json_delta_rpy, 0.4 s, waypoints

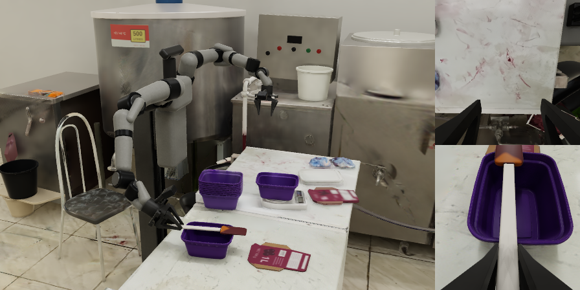R 347 -616 80, 83 15 -53, 18 -98 1, 19. L 430 202 258, 0 -17 -99, -100 -1 0, 59. Base. Camera 899 -1769 830, -32 88 -34, 94 34 0

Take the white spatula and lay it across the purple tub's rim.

{"right": {"position": {"x": 0.0, "y": -2.7, "z": 1.8}, "rotation": {"roll": -0.1, "pitch": -0.1, "yaw": -0.1}, "grip": 0.50}, "left": {"position": {"x": 0.0, "y": -0.2, "z": 0.2}, "rotation": {"roll": 0.0, "pitch": -0.1, "yaw": -0.1}, "grip": 0.67}}
